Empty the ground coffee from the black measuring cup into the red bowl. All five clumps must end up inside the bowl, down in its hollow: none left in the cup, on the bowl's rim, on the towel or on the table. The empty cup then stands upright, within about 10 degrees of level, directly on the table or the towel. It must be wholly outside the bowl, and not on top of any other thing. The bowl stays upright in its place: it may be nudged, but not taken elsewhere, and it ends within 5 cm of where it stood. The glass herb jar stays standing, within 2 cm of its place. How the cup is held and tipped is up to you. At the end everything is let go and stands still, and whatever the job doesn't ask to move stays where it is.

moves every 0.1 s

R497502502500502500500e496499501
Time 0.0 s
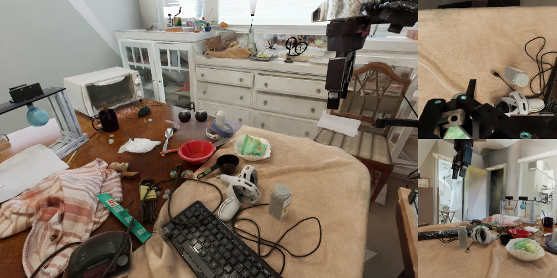C531 R571552364508599487438494421088e665465309

R488508508500506500500e485497505
R474518518500514501500e469495513
R459530530498522501500e451494523
R445544540496530501500e434496537
R435557551493536502500e422500553
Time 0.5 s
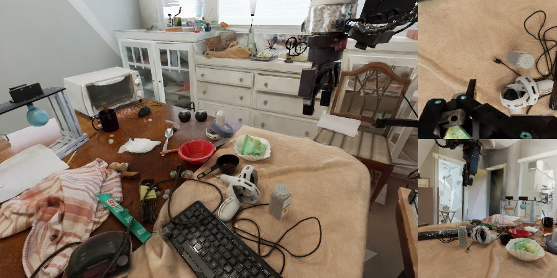C531 R562560371502599486423493436088e655464314

R430569558490541503500e418508569
R429579563487545504500e421519582
R432584565485548504500e429529590
R438585565483550505500e441539594
R443581561481550507500e457546594
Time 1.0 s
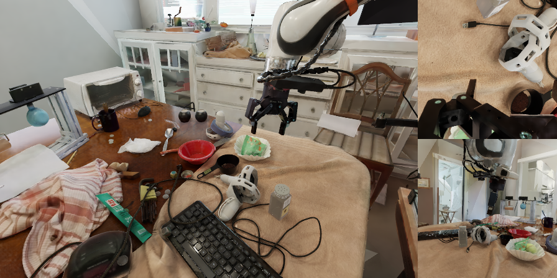C531 R540590393486596476402483490088e631470339

R451572556481547508500e472549588
R459560550482542507500e484548576
R466545541485535507500e492542560
R473528529488526505500e496531541
R480512516492516504500e498519523
